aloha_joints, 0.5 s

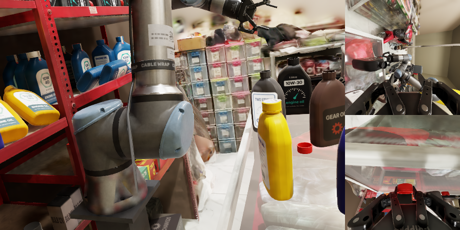R joints -73 -131 -103 -16 137 111, 615 -136 34, 0 77 -64, -100 -4 -5, 47. L joints -89 -108 -87 -78 25 4, 614 30 350, 0 -91 -42, 0 -42 91, 73. Camera -555 -6 380, 89 35 -28, 32 -93 -16
[-1.547, -1.893, -1.526, -1.357, 0.437, 0.062, 0.84, -1.278, -2.291, -1.800, -0.284, 2.400, 1.943, 0.54]

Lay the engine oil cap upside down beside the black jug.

[-1.547, -1.893, -1.526, -1.358, 0.437, 0.062, 0.83, -1.278, -2.309, -1.799, -0.273, 2.400, 1.972, 0.37]
